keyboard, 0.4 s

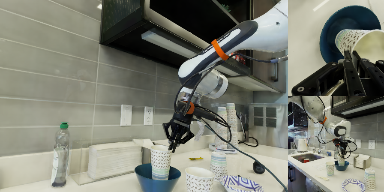R 118 142 660, -28 96 -3, -95 -28 -11, 4. Camera 294, -1 -8 100, 100 -6 0

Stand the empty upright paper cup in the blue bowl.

> f14 x4
